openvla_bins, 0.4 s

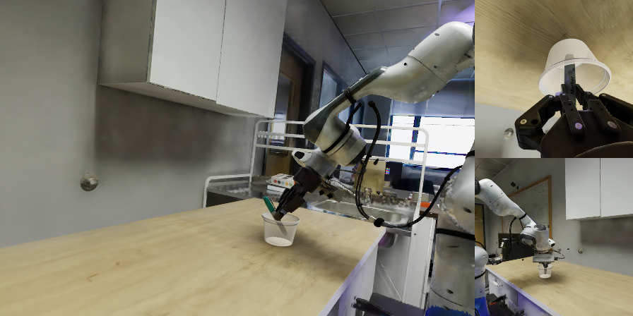R 123 175 888, -65 76 -3, 11 6 -99, 21. Camera 289, 10 -99 -5

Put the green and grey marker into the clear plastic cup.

128 133 129 128 128 128 1
